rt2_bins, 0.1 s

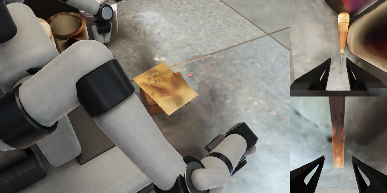R 422 -287 71, 15 2 -99, -7 100 1, 74. L 277 388 68, -22 31 -92, 3 95 31, 42. Camera -3 -469 947, 32 51 -80, 84 -54 -1

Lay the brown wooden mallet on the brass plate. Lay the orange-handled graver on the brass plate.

0 128 128 124 128 129 128 44 127 132 122 129 129 128 135
